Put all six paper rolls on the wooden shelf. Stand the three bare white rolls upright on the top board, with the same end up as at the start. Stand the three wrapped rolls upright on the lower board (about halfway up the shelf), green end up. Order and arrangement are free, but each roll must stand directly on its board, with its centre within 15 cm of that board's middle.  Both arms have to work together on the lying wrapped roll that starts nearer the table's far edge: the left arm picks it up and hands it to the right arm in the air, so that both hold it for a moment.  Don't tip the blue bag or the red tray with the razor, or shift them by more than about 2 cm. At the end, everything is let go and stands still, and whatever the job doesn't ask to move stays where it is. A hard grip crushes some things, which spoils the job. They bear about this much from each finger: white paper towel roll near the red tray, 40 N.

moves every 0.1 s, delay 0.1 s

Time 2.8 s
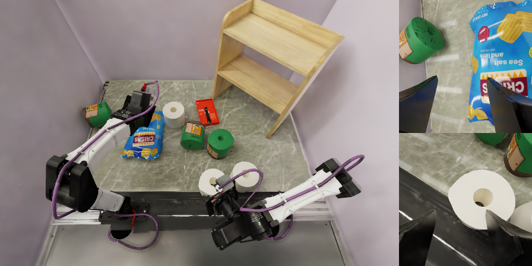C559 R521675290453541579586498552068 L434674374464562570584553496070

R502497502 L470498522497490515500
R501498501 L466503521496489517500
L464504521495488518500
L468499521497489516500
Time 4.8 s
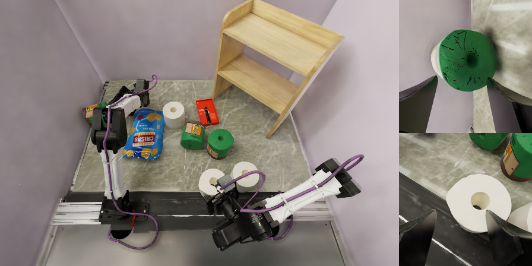C559 R521674290454538580586497551068 L399692401416542533543590497070

L487494505500495508500
L487493505500495508500
L489492504501495507500
L491491502501496505500
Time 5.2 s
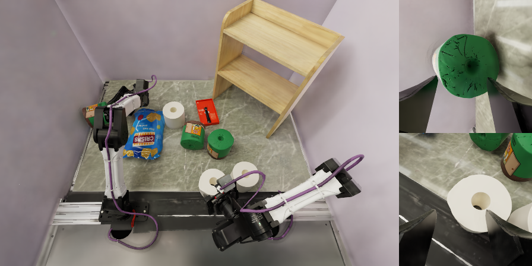C559 R521673290454538580586497551068 L397694402414540531540591496070

L493490501501496505500
L494489500501497504500
L495490500501497504500
L495492498500497504500
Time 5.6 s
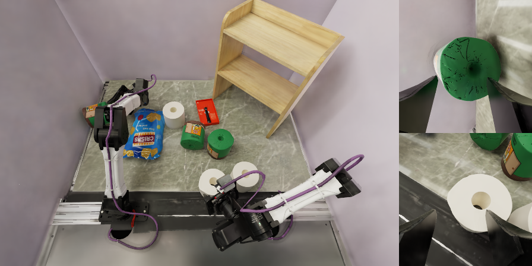C559 R521674290454539580586497551068 L397693403413539531540592497070

L495493498500497504500
L496496498500498503500
L498499498
hold
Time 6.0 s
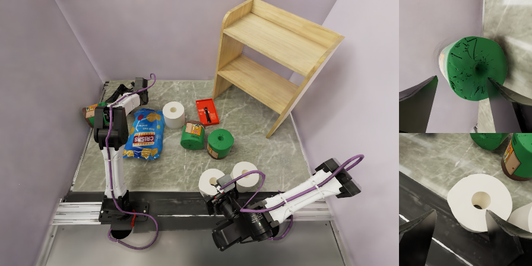C559 R521674290454539580586497551068 L395691403411536529537593499070

hold
hold
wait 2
R495508508
R490516515
